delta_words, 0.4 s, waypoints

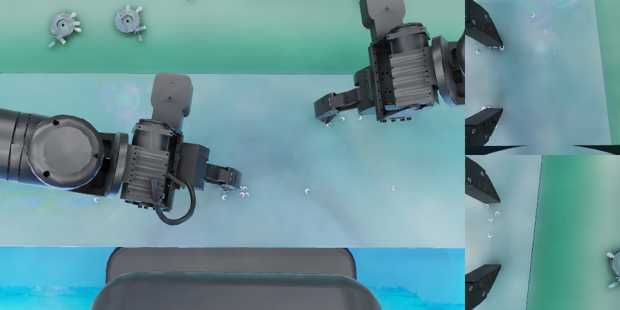R 197 851 200, -7 100 0, 99 7 10, 98. L -63 854 96, 8 100 -1, 98 -8 -15, 99. Camera 850, 0 99 15, 100 0 0

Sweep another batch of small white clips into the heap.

R left 1 down 3 near 1 tipaway 0 L right 61 near 19 cw 8 close 1
